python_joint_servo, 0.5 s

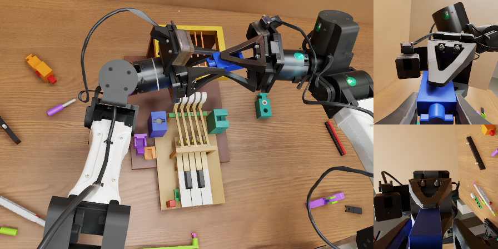R joints 11 104 94 -23 -72 67, 406 -6 343, 7 98 -17, -16 -16 -97, 42. L joints -10 104 64 61 67 -30, 405 17 341, 19 -97 15, -97 -16 18, 35. Camera 140 206 860, 27 -23 -93, -6 -97 23
right.servo_j([0.197, 1.822, 1.636, -0.405, -1.251, 1.165])
right.gripper.move(0.042)
left.servo_j([-0.173, 1.819, 1.125, 1.059, 1.177, -0.518])
left.gripper.move(0.035)

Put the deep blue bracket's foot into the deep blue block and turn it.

right.servo_j([0.197, 1.821, 1.633, -0.398, -1.251, 1.168])
right.gripper.move(0.000)
left.gripper.move(0.000)
